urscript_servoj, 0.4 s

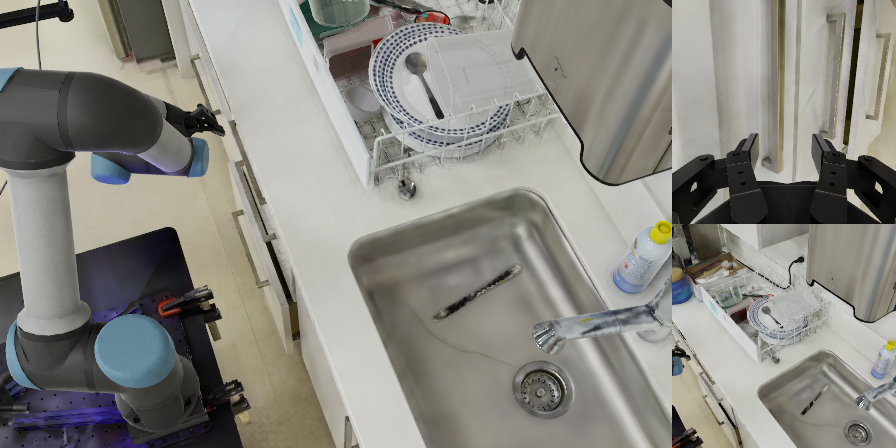R joints -114 -55 119 -173 -126 149, 245 519 -59, 65 0 -76, -76 -1 -65, 46. Camera 132 -587 1419, 17 47 -86, 94 -34 0
servoj([-1.9907, -0.9584, 2.0784, -3.0193, -2.2021, 2.6069])
rq_move(116)

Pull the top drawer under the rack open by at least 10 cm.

servoj([-2.0230, -0.8956, 2.0642, -3.0908, -2.1903, 2.5721])
rq_move(117)
